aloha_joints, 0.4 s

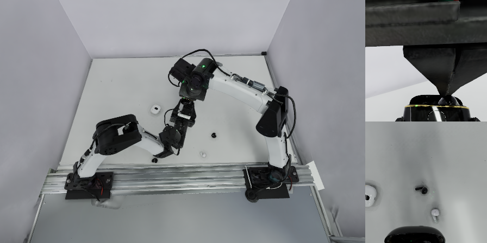R joints 55 118 119 -73 18 68, 310 -53 209, 41 7 -91, -24 -96 -18, 0. L joints -72 130 62 86 -57 28, 281 -31 182, 95 -26 16, -22 -95 -23, 54. Camera -197 -12 876, 49 0 -87, -3 -100 -2
[-1.262, 2.270, 1.075, 1.501, -0.992, 0.488, 0.57, 0.955, 2.066, 2.077, -1.266, 0.310, 1.182, 0.00]

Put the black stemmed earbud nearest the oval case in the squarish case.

[-1.247, 2.231, 0.998, 1.513, -0.868, 0.455, 0.45, 0.938, 2.061, 2.143, -1.329, 0.282, 1.142, 0.00]
